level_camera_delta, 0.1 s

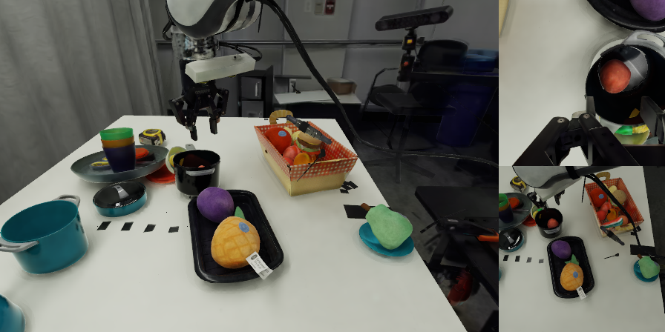R -106 251 620, 2 100 4, -77 4 -63, 50. Camera 399, 0 48 88, 100 0 0

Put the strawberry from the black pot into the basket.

R488522495495499502499
